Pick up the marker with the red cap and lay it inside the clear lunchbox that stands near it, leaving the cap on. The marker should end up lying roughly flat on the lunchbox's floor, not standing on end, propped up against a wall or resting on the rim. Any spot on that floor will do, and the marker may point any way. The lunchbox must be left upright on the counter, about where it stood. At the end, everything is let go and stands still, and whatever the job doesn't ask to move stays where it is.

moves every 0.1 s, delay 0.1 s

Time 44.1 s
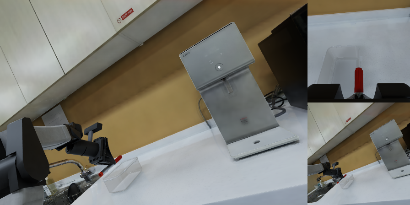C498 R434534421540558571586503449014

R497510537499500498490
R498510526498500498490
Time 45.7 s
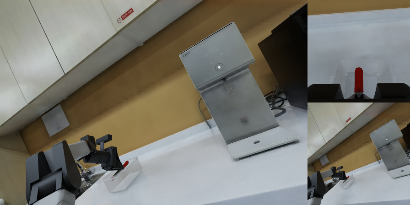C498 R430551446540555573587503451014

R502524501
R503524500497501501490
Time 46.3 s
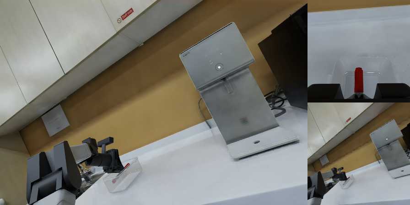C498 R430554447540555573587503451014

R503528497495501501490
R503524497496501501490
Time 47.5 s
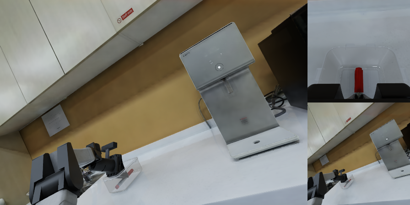C498 R431561446540559570586501449014

R500497500
R499497500
R500497500
R500497500
R500497500
R500497500
R500498500
R500498500500500500518
R500498500500500500518
R500497500500500500516
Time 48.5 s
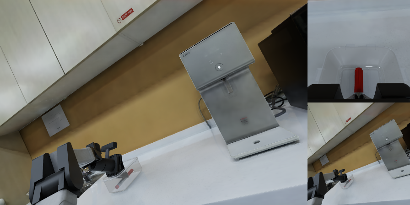C498 R431561446540559570586501449033

R500498500
R500498500
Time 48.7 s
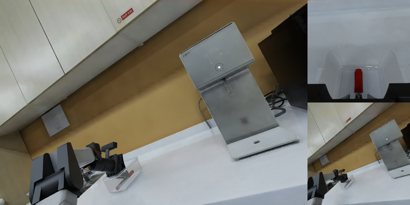C498 R431561446540559570586501449031

R500498500
R500498500
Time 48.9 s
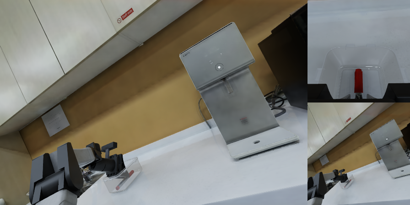C498 R431561446540559570586501449031

R500498500
R500498498
R500498497498500500500
R501490495
R501482493498500499500
R501471494500500499500
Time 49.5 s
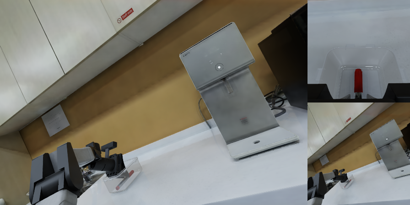C498 R431560445540559570586501449031

R501463493
R500455488502500498500
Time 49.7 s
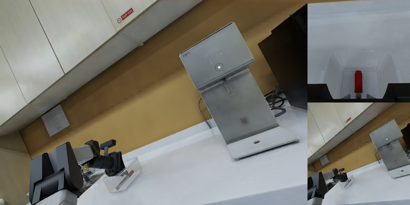C498 R431556445540559570586501449031

R498451484503501498500
R495452468
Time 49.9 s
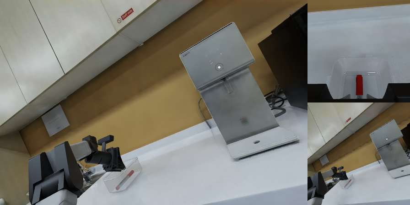C498 R431550445540557572586503450031

R494443456500502497500
R489434453502501498500
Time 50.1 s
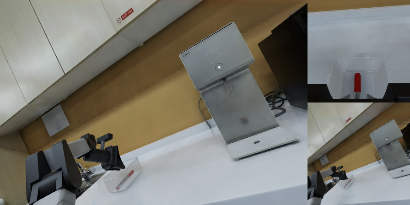C498 R431546441540558571586501450031

R486434453503501498500
R490452463503501498540
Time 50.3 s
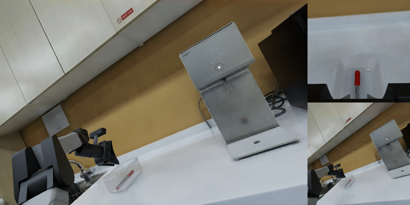C498 R427533436539555574587504451031

R495471472500502498540
R502490480498502498530
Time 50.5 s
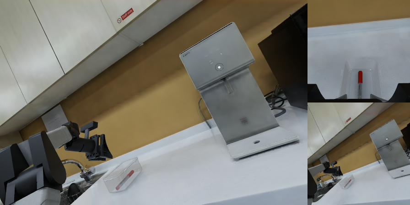C498 R425526432538553576588507452066

R505500485496503497508
R505499487497503497500
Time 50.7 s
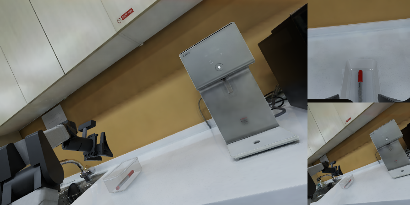C498 R425527432538554575587506452073

R504497488498503497500
R504496489499502498500
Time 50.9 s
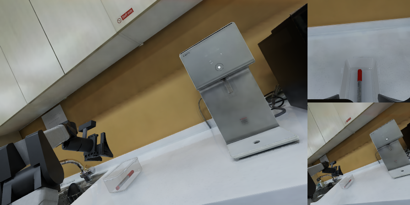C498 R425527431538554575587505452073

R504496490499502498500
R503495490
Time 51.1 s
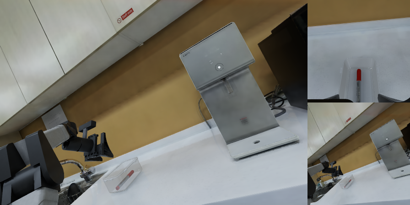C498 R426528430539555574587503451073

R501493493
R500493495
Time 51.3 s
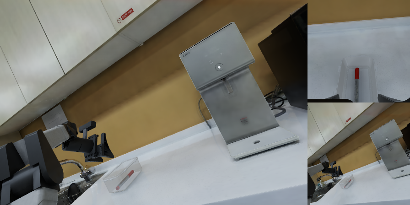C498 R426527429541555573587503450073

R500496498
hold
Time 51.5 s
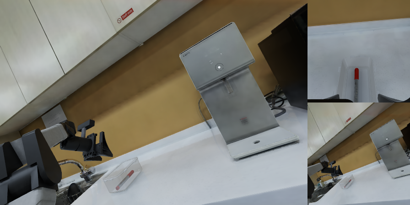C498 R426525428541554574587503450073

R500504501
R500504501
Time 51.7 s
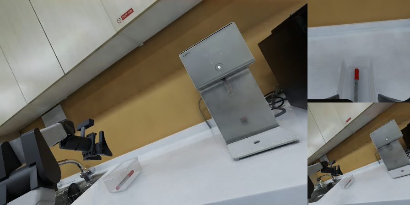C498 R426525428541554574587503450073

R500503501
R500503501
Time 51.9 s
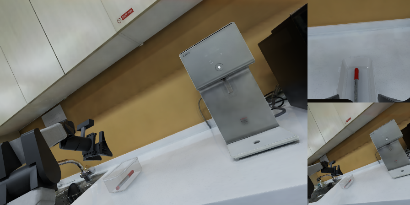C498 R426525428541554574587503450073

R500503501
R500502501
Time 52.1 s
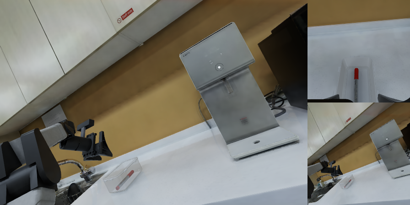C498 R426526428541554574587503450073

R500502501
R500502501
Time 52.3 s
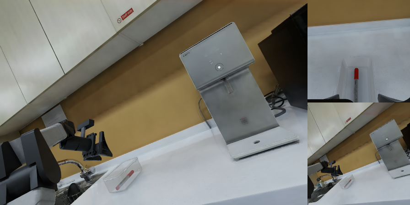C498 R426526428541554574587503450073

R500502501
R500502501
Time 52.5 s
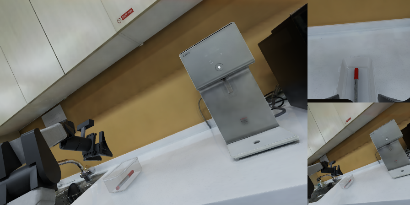C498 R426526428541554574587503450073

R500502501
R500502501
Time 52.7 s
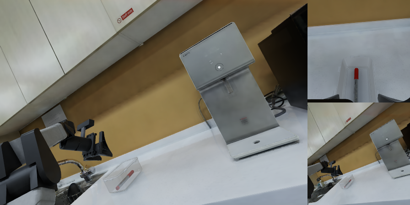C498 R426526428541554574587503450073

R500502501
hold
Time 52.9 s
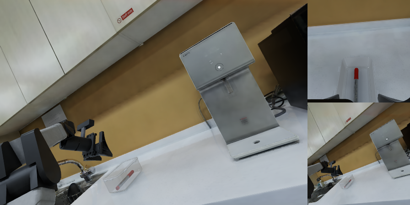C498 R426526428541554574587503450073

R499502501
done
